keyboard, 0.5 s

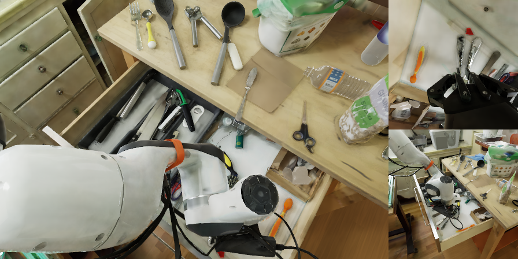R 111 777 113, 0 100 5, -100 0 9, 19. Camera 850, 0 89 45, 100 0 0

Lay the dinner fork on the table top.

> f13 x1
